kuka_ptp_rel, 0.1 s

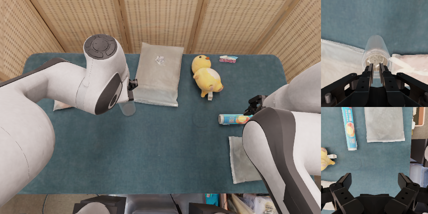R joints 0 -41 1 -153 1 113 44, 335 -243 321, 2 1 -100, -100 -2 -2, 85. L joints -14 -9 5 -145 8 145 105, 478 177 210, 16 4 -99, -25 97 0, 13. Camera 166 25 866, 37 0 -93, 8 -100 3

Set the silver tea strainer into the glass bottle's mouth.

L: PTP_REL {A1 -0.14, A2 -1.45, A3 0.04, A4 1.11, A5 -0.19, A6 -2.79, A7 0.20}
L: GRIP(25.1)
